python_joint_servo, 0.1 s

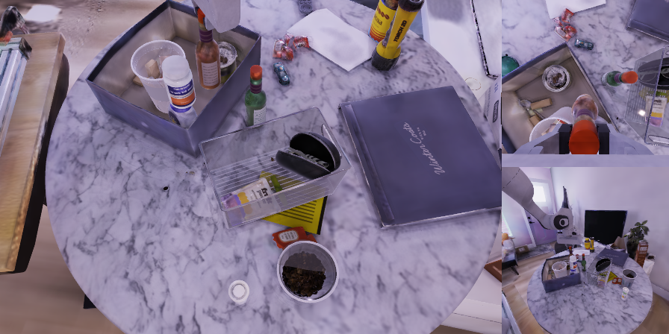R joints 25 13 -16 -124 4 135 26, 548 85 263, -2 -2 -100, 43 -90 1, 24. Camera 593 -433 670, 3 45 -89, 100 -7 0
arm.servo_j([0.428, 0.225, -0.275, -2.170, 0.061, 2.362, 0.452])
arm.gripper.move(0.024)

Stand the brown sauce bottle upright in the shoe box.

arm.servo_j([0.411, 0.305, -0.250, -2.223, 0.129, 2.511, 0.415])
arm.gripper.move(0.020)
